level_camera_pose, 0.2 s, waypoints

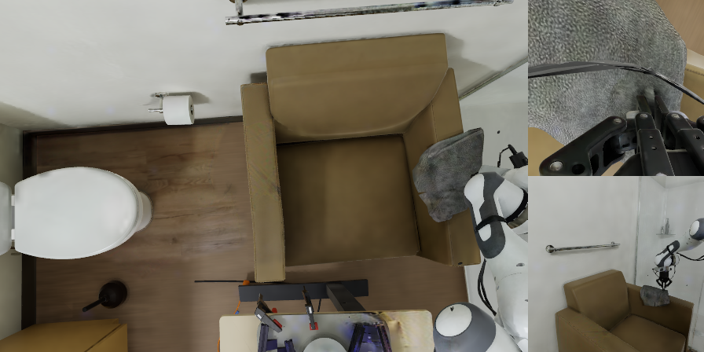R 683 1109 59, 3 100 -7, 39 -8 -92, 9. Camera 1105, 1 99 11, 100 -1 0
R671777265503600493539492408009

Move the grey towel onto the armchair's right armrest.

R670778265502600494539494408000
